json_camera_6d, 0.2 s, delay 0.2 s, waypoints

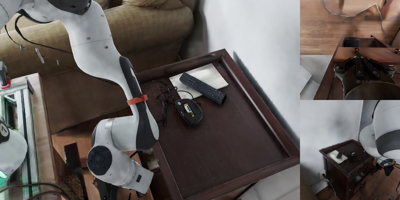R -24 293 920, 28 44 86, -32 -80 51, 0. Camera 1026, 0 -55 -83
{"arm": {"position": [-0.024, 0.293, 0.920], "rotation": [-0.905, 0.418, 0.083, -0.322, -0.797, 0.511], "gripper": 0.000}}

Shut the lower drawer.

{"arm": {"position": [0.010, 0.284, 0.926], "rotation": [-0.860, 0.486, 0.156, -0.350, -0.783, 0.514], "gripper": 0.000}}
